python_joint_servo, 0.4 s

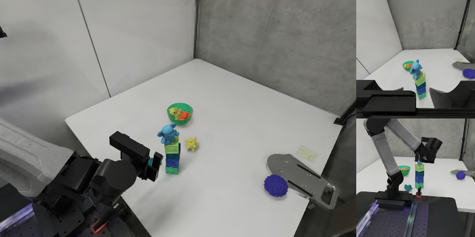R joints -55 72 29 12 -71 -21, 276 -127 277, 94 30 -17, 28 -95 -14, 74. Camera 108 -412 731, 52 51 -69, 70 -71 0
arm.servo_j([-0.966, 1.254, 0.502, 0.209, -1.231, -0.370])
arm.gripper.move(0.074)

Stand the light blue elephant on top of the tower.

arm.servo_j([-0.965, 1.240, 0.516, 0.193, -1.248, -0.365])
